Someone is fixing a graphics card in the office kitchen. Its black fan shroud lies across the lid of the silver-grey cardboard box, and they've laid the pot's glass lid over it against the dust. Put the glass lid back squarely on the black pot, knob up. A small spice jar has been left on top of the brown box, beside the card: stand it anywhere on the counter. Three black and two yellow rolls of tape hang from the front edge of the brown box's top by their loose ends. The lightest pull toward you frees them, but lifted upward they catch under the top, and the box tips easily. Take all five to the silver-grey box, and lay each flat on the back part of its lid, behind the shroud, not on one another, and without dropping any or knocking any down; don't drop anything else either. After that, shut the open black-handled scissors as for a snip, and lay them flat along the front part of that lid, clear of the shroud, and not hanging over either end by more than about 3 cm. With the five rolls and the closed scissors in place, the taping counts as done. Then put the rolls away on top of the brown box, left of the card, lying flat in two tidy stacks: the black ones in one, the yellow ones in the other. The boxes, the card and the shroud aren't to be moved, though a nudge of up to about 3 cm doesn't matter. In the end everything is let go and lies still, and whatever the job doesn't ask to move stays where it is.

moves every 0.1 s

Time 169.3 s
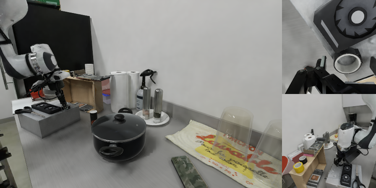C518 R395584436518598510448500586068e370432363

R501500500500500500460
R500500500500500500460
R500500500500500500460
R500500500500500500460
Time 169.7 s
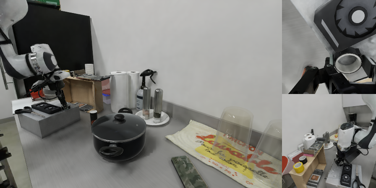C518 R395584436518598510448500586048e370431362

R500488500500500500460
R500476500500500500460
R494457507
R488442514
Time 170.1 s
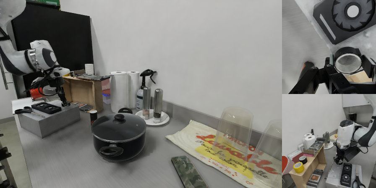C518 R395577438518598511448500585048e370428359

R477435527
R468434536
R463436543
R462439549
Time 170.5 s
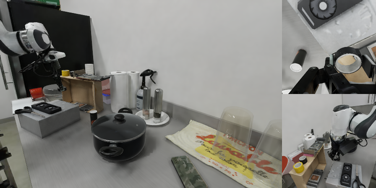C518 R388559446519598511448500585048e365421351

R462442553
R462444555
R465448561
R468451566499501503490
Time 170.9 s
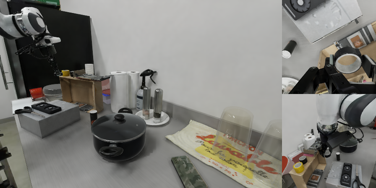C518 R378540460520597511448501585048e360419350

R484466575499501503490
R498482584499500504490
R511502585498500505490
R518516584498501505490
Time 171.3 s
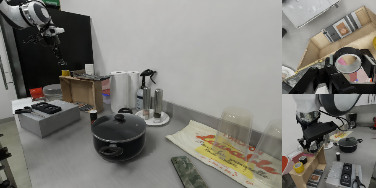C518 R377526481522597512448501585048e361426359

R517524575498501505490
R514525566498500504490
R506529551499500504490
R500531539499500503490
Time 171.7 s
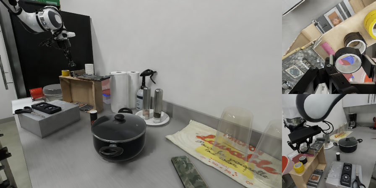C518 R384531496520597511448501586048e364439371

R496531527499500503490
R494530518
R493523513
R493516510
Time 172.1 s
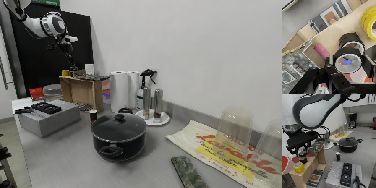C518 R384536499519598510448501586048e365445375

R494511509
R494509509
R494509508
R494510507
